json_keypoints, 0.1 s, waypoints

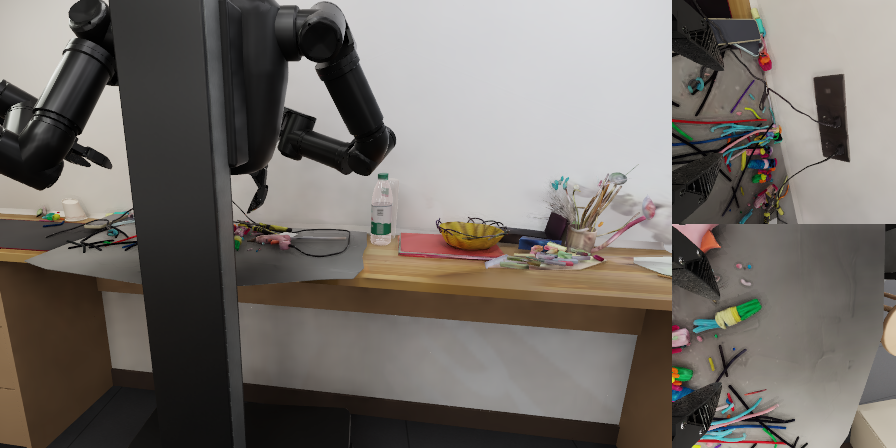R 271 65 115, -13 41 -90, 18 91 38, 92. L 273 443 228, 75 -32 -57, -40 -92 0, 92. Camera -917 -317 383, 97 7 -25, 7 -100 0
{"right": {"points": [286.4, 16.1, 223.6, 260.4, 14.3, 93.6, 280.8, 116.1, 136.7]}, "left": {"points": [182.6, 481.7, 297.1, 250.5, 391.2, 228.2, 295.3, 494.3, 228.6]}}

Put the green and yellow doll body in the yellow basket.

{"right": {"points": [279.4, 23.4, 201.2, 269.4, 0.5, 71.0, 262.2, 108.6, 101.1]}}
